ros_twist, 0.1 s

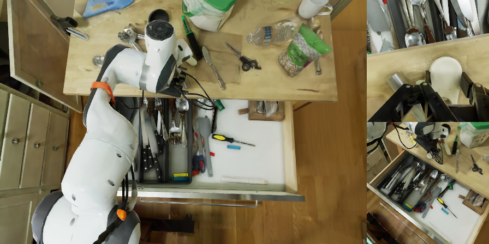R 735 -119 229, -3 -1 -100, 15 99 -1, 49. Camera 412 -212 1127, 19 2 -98, 10 -100 0

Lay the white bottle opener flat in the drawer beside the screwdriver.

twist: {linear: {x: -0.024, y: 0.011, z: 0.134}, angular: {x: 0.00, y: 0.00, z: 0.00}}
gripper: {position: 0.009}
